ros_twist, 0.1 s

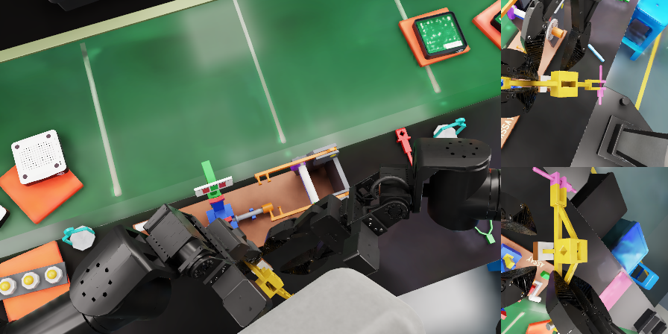R 247 -40 204, -9 76 -64, 74 49 47, 43. L 251 4 236, -14 -33 -93, -41 88 -25, 8. Camera 153 38 1142, 28 -9 -96, -32 -95 0

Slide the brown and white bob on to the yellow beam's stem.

right_twist: {linear: {x: -0.005, y: -0.013, z: 0.100}, angular: {x: 0.00, y: 0.00, z: 0.00}}
right_gripper: {position: 0.043}
left_twist: {linear: {x: 0.000, y: 0.000, z: 0.000}, angular: {x: 0.00, y: 0.00, z: 0.00}}
left_gripper: {position: 0.000}
